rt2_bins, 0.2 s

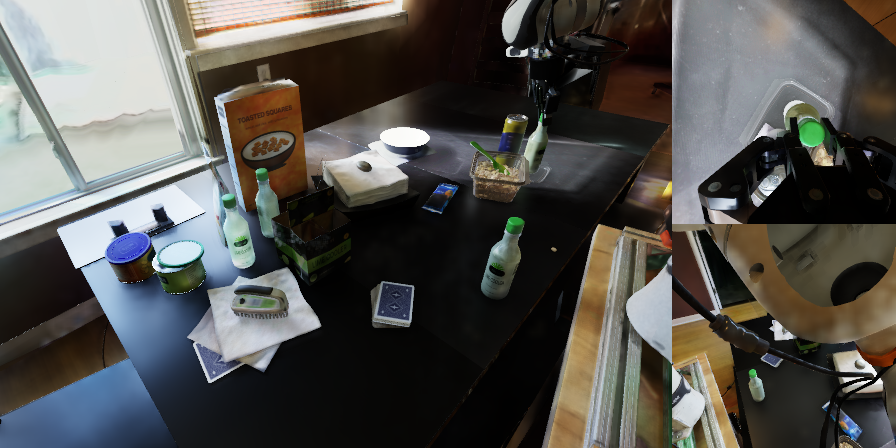R 298 -562 159, -23 -12 -97, -46 89 0, 24. Camera 202 507 517, 48 -64 -59, -81 -58 -4

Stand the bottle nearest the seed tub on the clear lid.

0 128 127 127 128 128 128 122
